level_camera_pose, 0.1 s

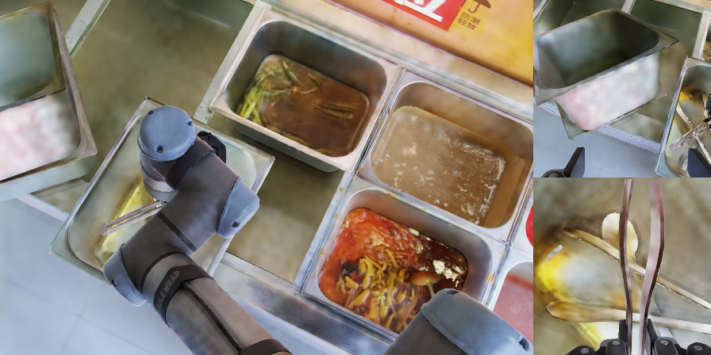R -181 1060 273, -15 99 -6, 43 1 -90, 18. L -420 746 214, 7 88 48, 99 -1 -12, 88. Camera 1318, 0 96 29, 100 0 0
R455765318485599494543501410018 L395686304507588548599499488088

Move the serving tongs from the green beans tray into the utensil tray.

R455773319485599494543501410000
